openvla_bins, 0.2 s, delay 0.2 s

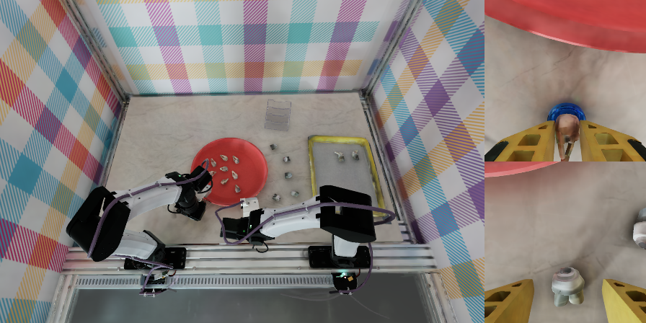R 29 226 938, -4 10 99, 99 -12 5, 50. L -172 190 962, 3 50 87, 91 35 -23, 17. Camera 946, -2 -50 -86

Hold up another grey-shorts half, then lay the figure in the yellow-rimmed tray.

128 128 128 128 128 128 139 128 128 128 128 128 128 0
